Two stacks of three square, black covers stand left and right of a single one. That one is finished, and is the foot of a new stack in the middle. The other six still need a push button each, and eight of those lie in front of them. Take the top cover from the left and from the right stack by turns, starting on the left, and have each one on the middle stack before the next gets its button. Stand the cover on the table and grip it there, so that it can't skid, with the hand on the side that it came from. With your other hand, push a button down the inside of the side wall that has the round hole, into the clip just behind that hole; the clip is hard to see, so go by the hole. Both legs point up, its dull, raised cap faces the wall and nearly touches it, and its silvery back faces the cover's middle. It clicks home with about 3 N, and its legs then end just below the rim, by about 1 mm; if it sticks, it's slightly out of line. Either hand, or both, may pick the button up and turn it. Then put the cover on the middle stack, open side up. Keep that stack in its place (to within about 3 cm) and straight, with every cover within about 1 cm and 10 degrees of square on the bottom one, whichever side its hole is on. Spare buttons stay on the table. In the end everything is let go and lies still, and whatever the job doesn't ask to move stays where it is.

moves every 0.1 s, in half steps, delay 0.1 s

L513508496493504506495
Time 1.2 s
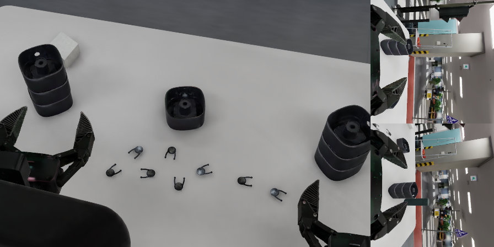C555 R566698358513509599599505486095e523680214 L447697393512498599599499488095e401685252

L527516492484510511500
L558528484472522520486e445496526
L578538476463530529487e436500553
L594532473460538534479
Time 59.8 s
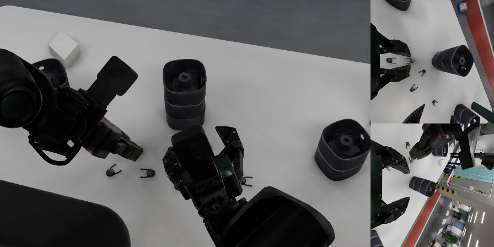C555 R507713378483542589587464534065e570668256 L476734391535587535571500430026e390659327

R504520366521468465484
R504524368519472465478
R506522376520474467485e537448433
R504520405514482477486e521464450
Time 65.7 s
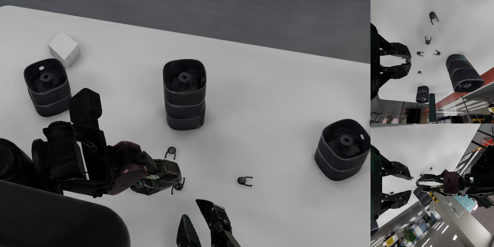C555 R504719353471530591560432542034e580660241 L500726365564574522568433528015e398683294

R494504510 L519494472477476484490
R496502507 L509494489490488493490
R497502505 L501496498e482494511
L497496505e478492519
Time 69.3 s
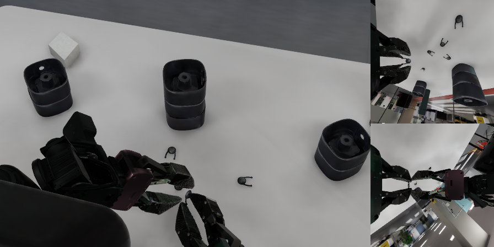C555 R502723358466527590560432543020e577663245 L503725361566572522560432542033e398685288

hold
L491494498
L483488499
L461480503503498503500
L446476507506498507500
R506500498 L426480531518492520511e455488502
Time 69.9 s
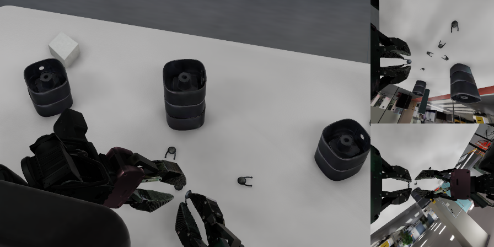C555 R502723358466527590560432543020e578662244 L496722362564573524561432541033e394684288

R512500497498500499490 L411488554528488532511e458486508
R519500495482492488490 L408494565532488541519
R523496492470484482490 L407498574534486547514
R523478500463476473490 L408496578534486548520
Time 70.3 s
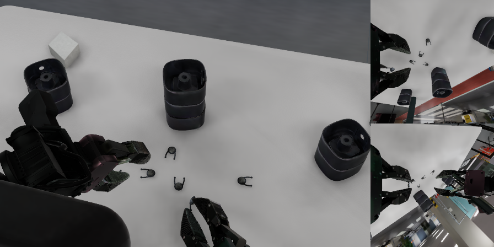C555 R505724356464541584553435555020e581658247 L476721376538580547576445534051e388682290

R518478497453470467490 L408496578533488549515
R516468504452468470490 L406498579529486550520
R516468506452466470490 L404500579527484553514
R519470509453464472490 L408500578523484554520
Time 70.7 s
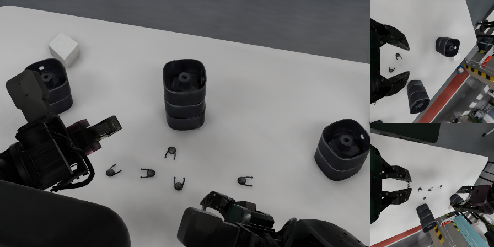C555 R509724352461578549522456587020e586649258 L455721393501574567589469533072e388680296

R517470510453462474490 L406500579522484554515
R522476510454464476490 L419498581517486547517e535498534
R518480512455464480490 L432502582513488538511e540498532
R516486512469474486490 L458502564506492521507
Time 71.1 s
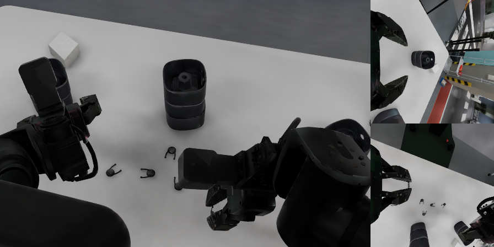C555 R512720350467594505490491599020e583643276 L438721409470560574592496540091e393679303

R514490513481484491490 L476498548503496510500
R507498502490492494490 L493496527
R499498504e493508506 L498498509
Re496510499
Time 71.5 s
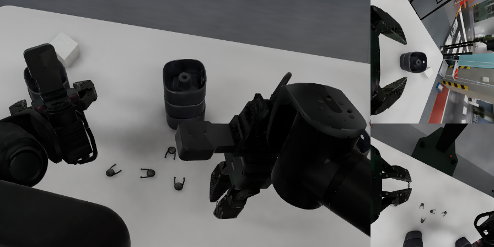C555 R514719351472596495483500599020e580641285 L434721415466558574591500542094e396678306

R495502497
hold
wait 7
L498506509
L496514516500498500500
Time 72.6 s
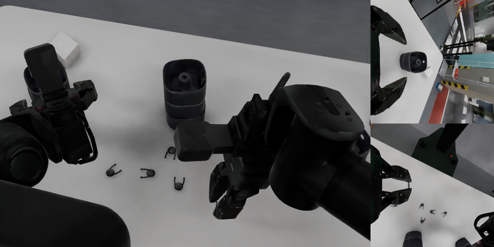C555 R514719351471596495483500598020e579642284 L435721416467557575591499541094e397678307

L488528530500494500500
L486536539
L480536541
L478532540
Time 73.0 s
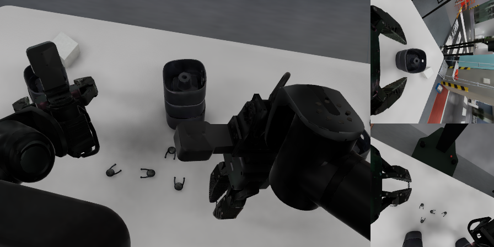C555 R514719351471596495483500598020e579642284 L433728423465557574590499543094e400677310

L482522530
L487514520
L493506510500498500460
L495502504500498500460
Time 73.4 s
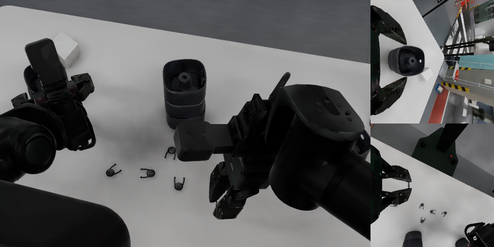C555 R514719351471596495483500598020e579642284 L430731427465557574590499544091e402676312

L498500501500498500460
L498500501500498500460
L498500501500498500460
L498500501500500500460
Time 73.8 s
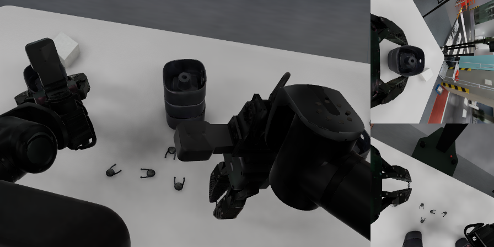C555 R514719351471596495483500598020e579642284 L430731427464557574590499544080e403676312

hold
hold
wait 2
L499490498
L499480496
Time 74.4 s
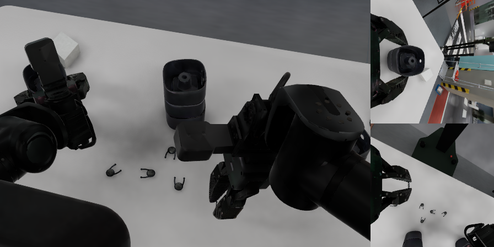C555 R514719351471596495483500598020e579642284 L430730427465557574590499544080e401676312

L492472471
L488468449
L500482421494512500490
L516496402488522501490
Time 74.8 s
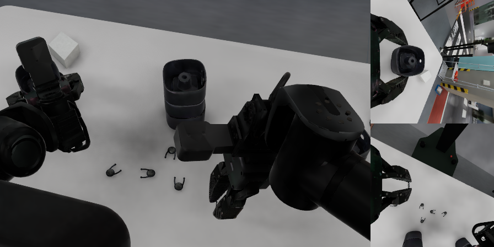C555 R514719351471596495483500598020e579642284 L429725420465558574590499543080e395677309

L548510399480544502490
L580516407475562499490
L591514416477572500490e441476490
L594516419481576499490e451472503
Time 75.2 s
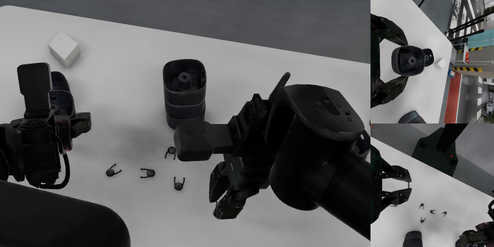C555 R514719351471596495483500598020e579642284 L444727399497571571600503501080e380673303

L594518419484576496490
L592516420491578496490
L594514419496578495490
L592516420502578493490
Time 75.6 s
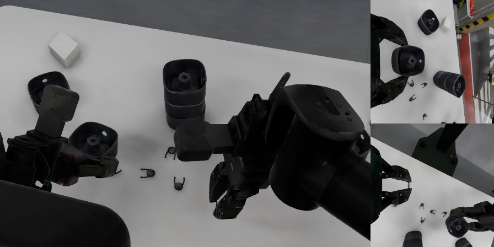C555 R514719351471596495483500598020e579642284 L464731382538575555584497446080e372667305

L593518418507578488490
L593520418508576485490
R492502502 L591524416512572482490
R485502504 L585524420515566481490
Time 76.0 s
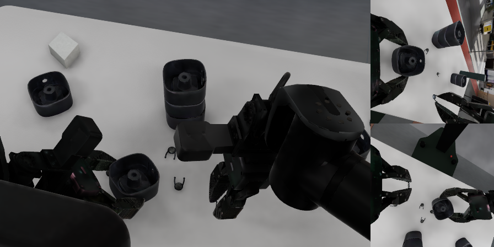C555 R513719351471596495483500598020e578643285 L485733366571564529541496409080e370664308

R467506507 L563534430511546487490
R455510511 L551536444506530490490
R447510513 L528530465503514495490
R450510514 L513522480e511516488
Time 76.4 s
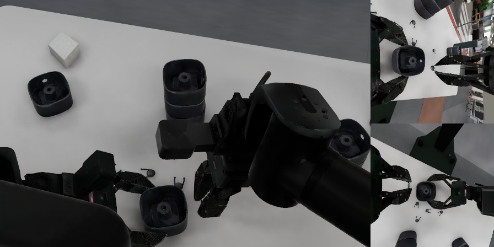C555 R505721353471596495483500598020e574645289 L495739355581557514517499401080e373666309

R463508510 L504512491
R477506507 L502504493
R491504505
R497502503
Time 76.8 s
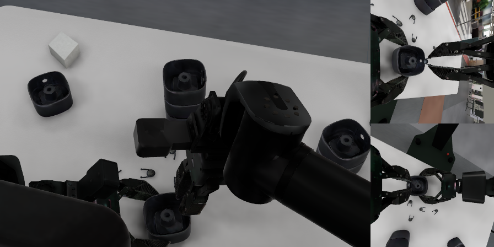C555 R499722354471596495482500598020e570646292 L496740354581557514517499401080e374667308

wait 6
L500504500
L500508500
L502508499
L501508498
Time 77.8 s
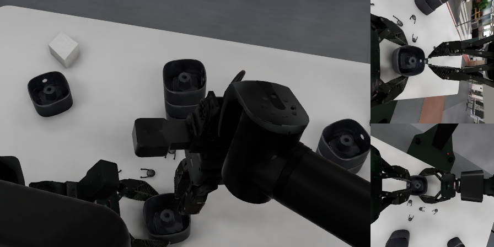C555 R499722354471596495483500598020e570646293 L496741354581557514517500402080e374668307

L501508498
L499508496
L501508496
L501508496
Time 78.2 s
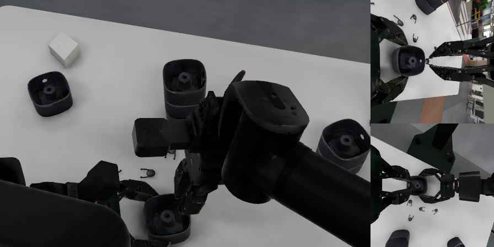C555 R499722354471596495483500598020e570646293 L496742354581557514517500402080e375668307

L501506496
L501504496
L501504496
L499504496
L499504496
L500500500
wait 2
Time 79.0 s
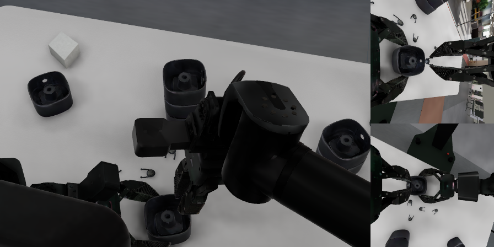C555 R499722354471596495483500598020e570646293 L496742354581557514517500401080e375668307

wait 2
R502508501
R502514501
R502520499501500498490
R501520498
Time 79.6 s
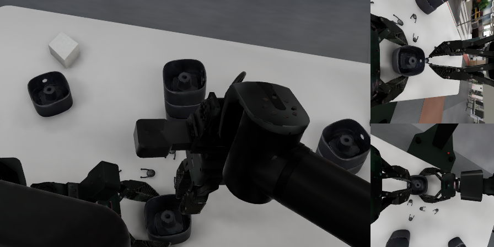C555 R500724355472596496483499598020e570647292 L496742354581557514517500401080e375668307

R501520496
R501520498
R501522498499500498490
R503522497501500496490
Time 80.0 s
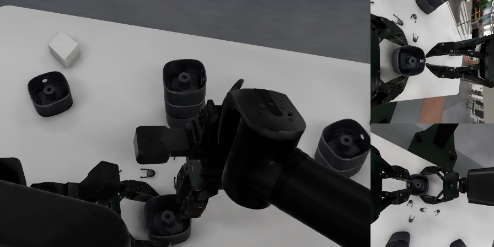C555 R500728355473596497483499598020e569648293 L496742354581557514517499401080e375668307

R501520496501500489490
R499518496500500485490
R497510497500498492490
R499510498500500494490
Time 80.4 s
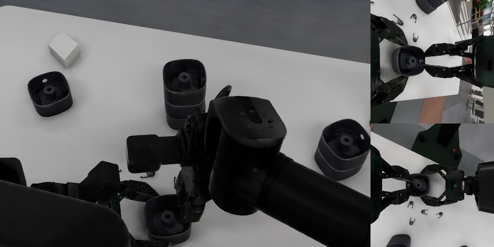C555 R500731355480598497482499598020e566649294 L496742354581557514517499401080e375668307

R501514498500500492490
R498510499
R501510496
R500514494
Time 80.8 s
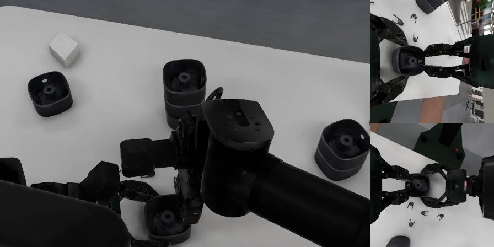C555 R500733355483599497482500598020e565649296 L496742354581557514517499401080e375668307

R500512494
R500510494
R501510496
R501508496
R501508496
R501508496
R501508496
R501506496
R501506496
R501504498500500500506
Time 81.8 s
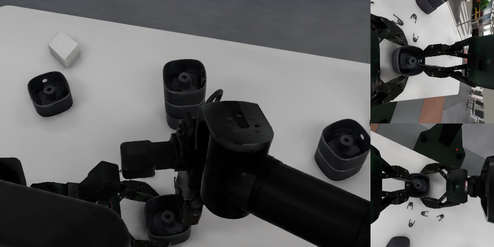C555 R500734355483599498482499598020e565649295 L496742354581557514517499401080e375668307

R500502500
R499502498500500500514
R501502498500500500507
hold
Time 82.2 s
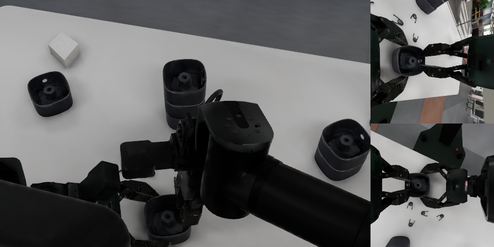C555 R500733355483599498482499598027e565649295 L496742354581557514517499401080e375668307

R503502497
R503502497
R503502497
R508488498
R510474497
R521454500502504506500 L498488507
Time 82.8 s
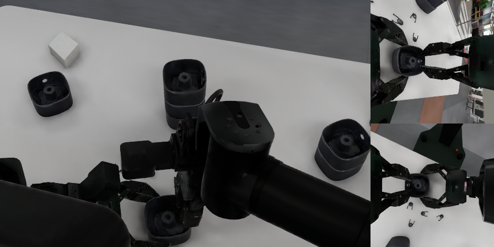C555 R501732354484599497482500598027e567648293 L496742354581557513517499401080e375668308

R526440503506506513500 L497474513
R519456509516518527500 L491444542
R503476510522526542500 L487420566
R494498502522536548500 L477408596506502498490
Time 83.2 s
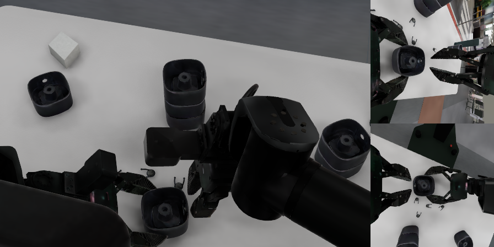C555 R504724356470595507492490599027e574648286 L494736358581558512517498401080e373665310

R490504507522546550500 L472406606504504499490
R485508504518554549500 L466406616
R487510504513560546500 L467406617504500499490
R485510504507566540500 L476412615504502499490
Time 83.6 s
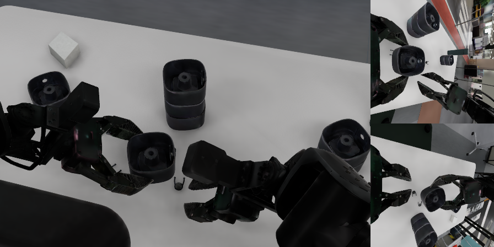C555 R502724360447574542539478589027e578658262 L487717379581558510513498401080e374657319

R487512504502572535500e446574413 L481418616
R481508505496574528500e416588430 L521440610504502499490
R480510504488576524500 L551464606504504499490
R480504510482576518500 L582484591e622500557
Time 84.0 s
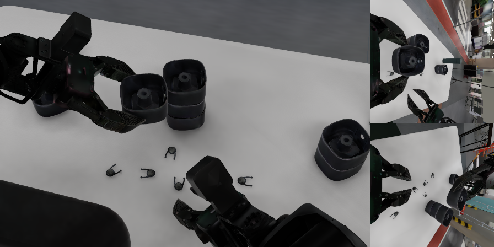C555 R501727362465566566584491554027e562673250 L490706400581557508511499401080e384652329

R480504510477574513500 L588496590502502499490e639490552
R482498516471568508500 L572496565
R482502516466564503500 L545496548500502500490
R486510531472548504500 L520500526
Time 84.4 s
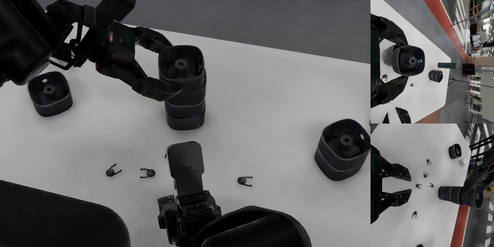C555 R499730363496579561600499507027e532686254 L503706414582557506509499400080e404651337

R493524541478534502500 L509498510
R510526541489518499500
R503518532
R503508518e529492521
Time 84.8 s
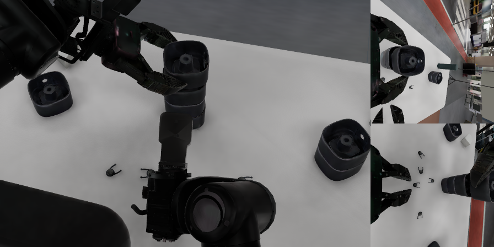C555 R498734369504585553600500492027e525685265 L504706415582557506509499400080e408649338

R502500508e525494514
R504498505
R499496504
R501496504
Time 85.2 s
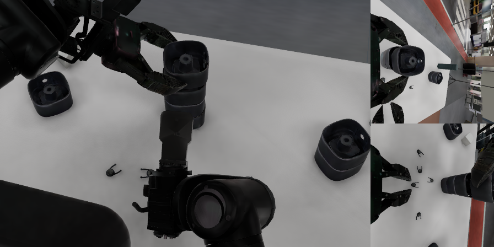C555 R499735370504585553600500492027e528684266 L504706415582557507509499400080e408649338

R501496504
R501496504
R501498502
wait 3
L499506502
L497510503
